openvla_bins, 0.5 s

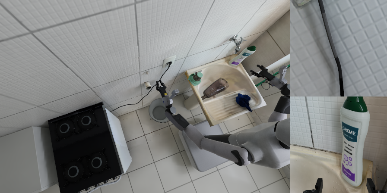R 870 -220 1136, -57 -67 48, 81 -56 18, 70. L 116 -120 1206, -34 -90 26, 84 -17 52, 27. Camera 1194, 0 -28 -96

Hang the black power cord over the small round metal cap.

128 128 128 128 128 128 255 127 126 128 128 128 128 82
